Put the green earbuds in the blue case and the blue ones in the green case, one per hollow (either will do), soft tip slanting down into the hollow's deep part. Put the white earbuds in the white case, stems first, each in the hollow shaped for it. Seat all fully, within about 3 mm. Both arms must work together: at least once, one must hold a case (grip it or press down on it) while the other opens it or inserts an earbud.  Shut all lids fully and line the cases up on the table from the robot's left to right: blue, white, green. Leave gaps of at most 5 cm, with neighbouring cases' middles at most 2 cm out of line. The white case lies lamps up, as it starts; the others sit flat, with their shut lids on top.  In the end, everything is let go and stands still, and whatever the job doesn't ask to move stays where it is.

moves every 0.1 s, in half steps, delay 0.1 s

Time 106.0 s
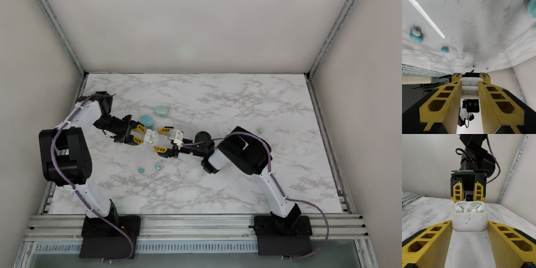C560 R454712365402492520521480596058 L446713366571571498521482596027

L511472499506500502500
L511468499506500502500
L511466499506500502500
L511462497508500502500
L514460496508500502500
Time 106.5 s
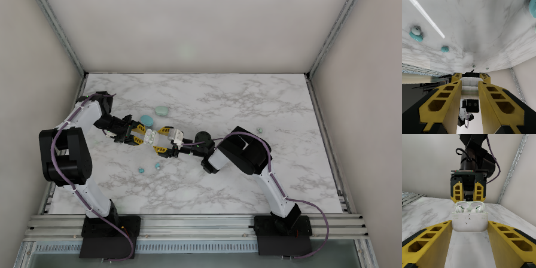C560 R454712365402492520521480596058 L446712366571571498520482596027

L516460496508500502500
L516460494
L518462495
L519464493
L518464495
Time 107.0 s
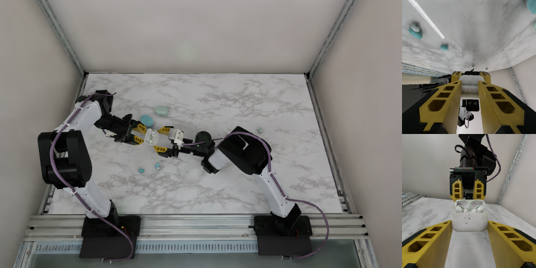C560 R454711365402491520521479595058 L447711366570572499520481596027

L518462495
L521462494
L521462494
L518464495
L514468496
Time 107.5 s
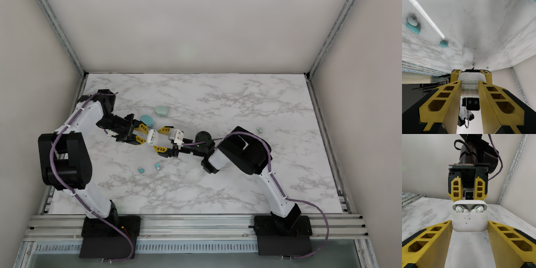C560 R454711365402491520521479595058 L449709365570572499521482596027

L509470498
L506472500
L498462499
L490454499
L482446499
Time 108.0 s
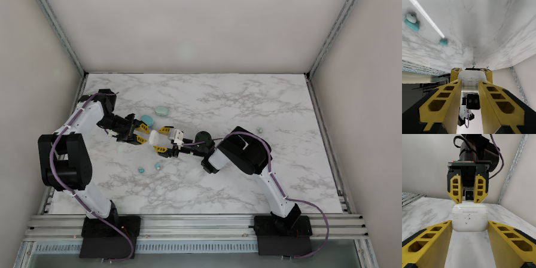C560 R454712365402491520521480596058 L449708365570572498521482596027

L477444500
L480454498
L487466496
R500496500 L493476496
R500496500 L496478499506502500500
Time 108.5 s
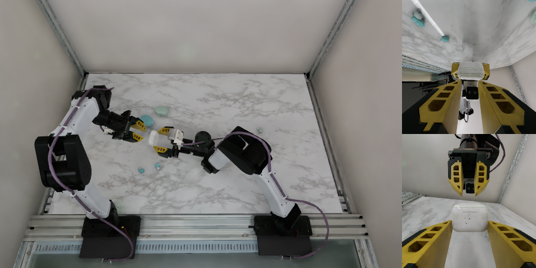C560 R454712365402492520521480596058 L447704365570571498520482596027

R500496500 L496478501506502500500
L495478503506502500500
R500496500 L495480503506500500500
L498486501
R500496500 L498494499
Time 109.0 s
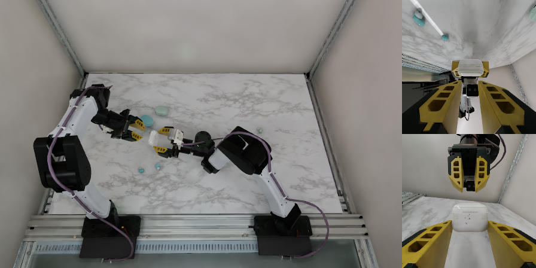C560 R454712365402492520521480596058 L446702365570571499521481596027

R500496500
R500496500
R500496500
hold
R508500507494506498490
R516502515489514495490
R530508527480524490490
R541512537472532483490
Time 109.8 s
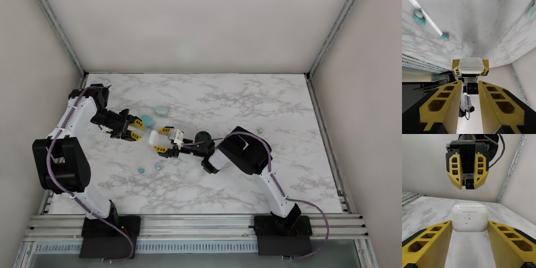C560 R454713366402493521522480596058 L446701364570571500521480596027

R547512545466538482490
R554518551462542481490
R557528554460544480490
R560538553459544478490
R562542551457544475490
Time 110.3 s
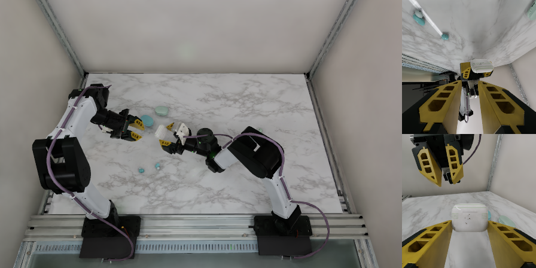C560 R461713372408505539538492592058 L446701364570571500521480596027

R563540549457544475490
R565540548457544477490
R566540546459544478490
R564538546459544478490
R561528549461544478490
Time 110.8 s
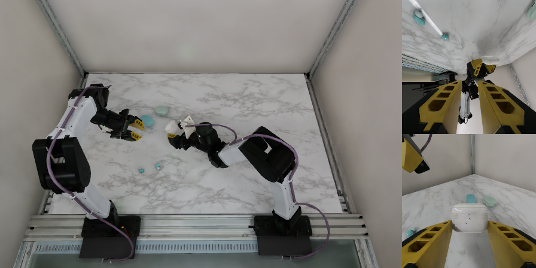C560 R471719381423530557561506579058 L446701364570571500521480596027

R558516550464544479490
R561512549464546481490
R564516546464546479490
R565520542462544479490
R568520539462544479490
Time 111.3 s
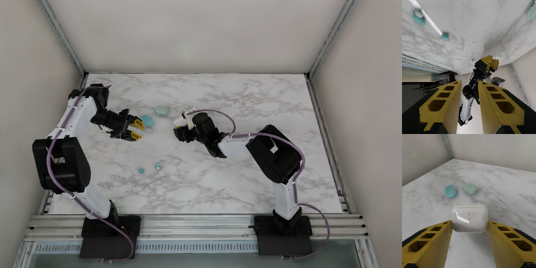C560 R479723389443550564579513560058 L446701364570571500521480596027

R570520537462544479490
R571526535461546476490
R572536531460544474490
R573550528456544473490
R579570523453544470490
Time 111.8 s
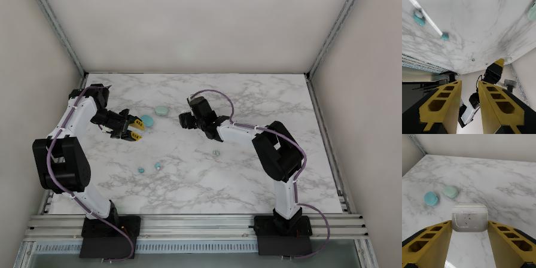C560 R487719398460564566590515540058 L446701364570571500521480596027

R581580515451544467490
R582576511451544467490
R577566506455540470490
R572560502458536471490
R568560495462530472490
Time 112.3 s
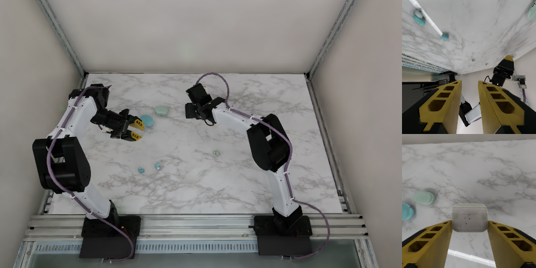C560 R495724407483581557598511514058 L446701364570571500521480596027

R562560489466526473490
R555566483471522477490
R547568480476518481490
R539570482480512482490
R533568487486510485490
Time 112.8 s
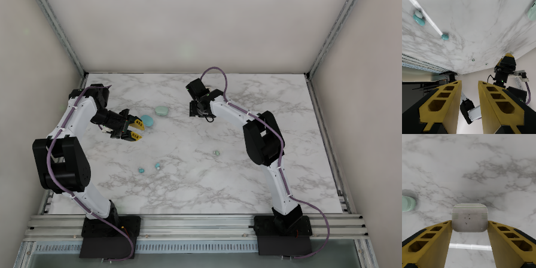C560 R501729409494588548600506502058 L446701364570571500521480596027

R531564488487508486490
R528560489489508486490
R528554489491506487490
R528552491491506487490
R526546491493506490490
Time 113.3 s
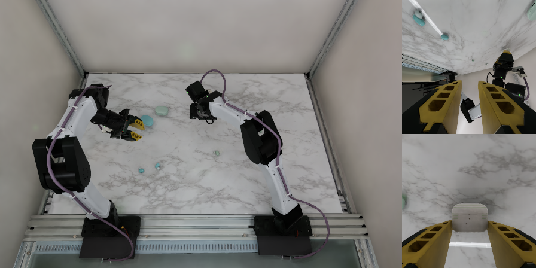C560 R501733408496589546600504501058 L446701365570571500521480596027

R526546491493506490490
R526546491493506490517
R526544491493506488517
R523540492493506490513
R519530493494504492500
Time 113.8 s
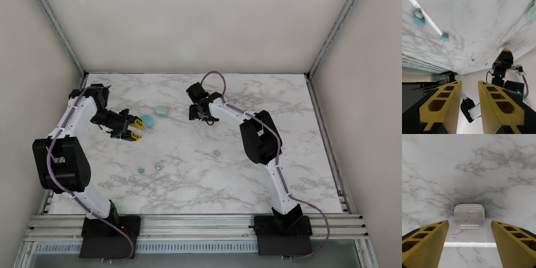C560 R503736408498589545600502499074 L446701365570571500521480596027

R512516493495502494500
R506504495
R503484490
R500470485
R499454481
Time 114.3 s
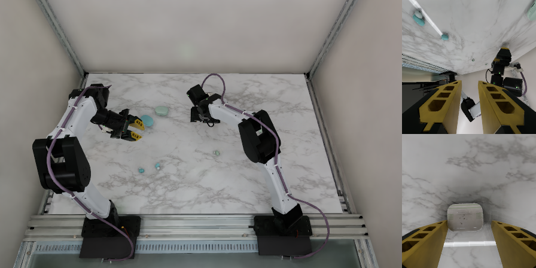C560 R505739408501590543600500498074 L446701365570571500521480596027

R498440477
R499438483
R495436490
R490434497507498506500
R488432499507498506500
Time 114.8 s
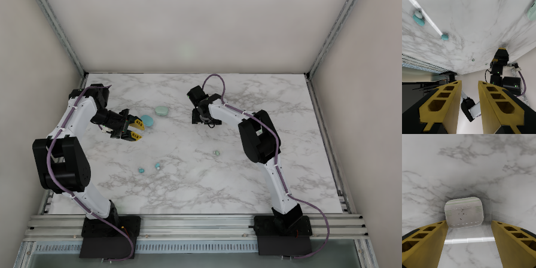C560 R506740405505592540600497497074 L446701365570571500521480596027

R487432500508498507500
R487436502508498507500
R487454502507498506500
R487478500
R493502496
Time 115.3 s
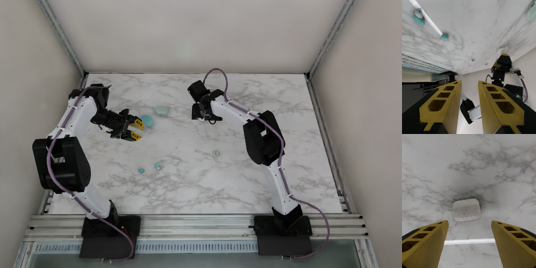C560 R506730406502590543600499497074 L446701365570571500521480596027

R495512494
R497512497
R498512499
R498512499
R498510499
R498510499
R498510499
R498510499
R498510499
R500510500 L500504506505508504540
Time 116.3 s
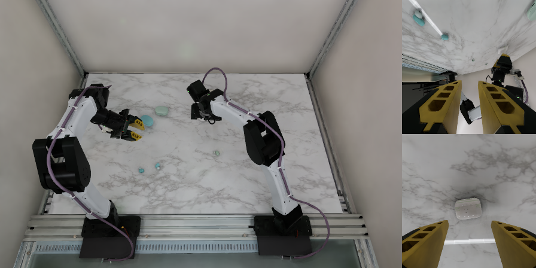C560 R505730405502590543600499497074 L446701365570571500521480596027

R498510499 L499508512510516507540
R500510500 L496516522519526514532
R500510500 L493524525524536519511
R500508500 L493530525526542524506
R500506500 L495534524528548527500
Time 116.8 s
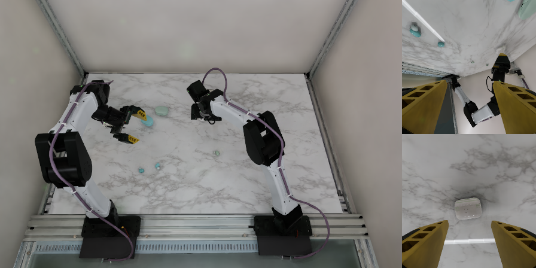C560 R505730405502590543600499497074 L445702370568573500530473591076

L494534521528550527500
L489534522528550527500
L488534521527550529500
L488536521527552529500
L489536522525552528500
